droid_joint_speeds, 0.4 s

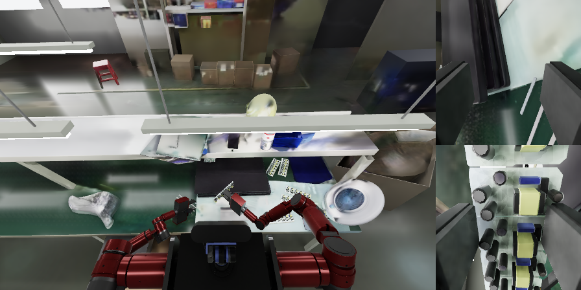R joints -37 85 128 66 -64 -71 64, 453 -29 175, 71 71 0, 0 0 -100, 41. L joints -84 -66 144 -117 6 40 54, 423 193 84, 57 -60 -56, -59 17 -79, 44. Camera -117 -2 1258, 68 1 -73, 0 -100 -2

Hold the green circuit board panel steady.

[0.00, 0.00, 0.00, 0.00, 0.00, 0.00, 0.00, 1.00, 0.41, -0.50, -0.16, -0.08, -0.17, -0.37, -0.39, 0.42]
